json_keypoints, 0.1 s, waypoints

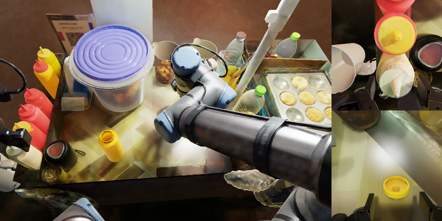R 520 -156 72, 22 -19 -96, -67 -75 0, 62. L 304 380 191, -1 2 -100, 0 -100 -2, 60. Camera 75 3 766, 50 -8 -86, -7 -100 5
{"right": {"points": [494.0, -133.1, 186.8, 547.6, -125.7, 72.0, 492.7, -187.0, 71.9]}, "left": {"points": [305.6, 377.9, 310.6, 304.3, 339.9, 190.0, 304.4, 419.7, 191.3]}}

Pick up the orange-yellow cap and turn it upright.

{"right": {"points": [493.9, -133.1, 176.7, 547.5, -125.7, 62.0, 492.8, -186.9, 61.9]}, "left": {"points": [305.7, 377.6, 310.6, 304.3, 339.8, 189.9, 304.4, 419.7, 191.4]}}
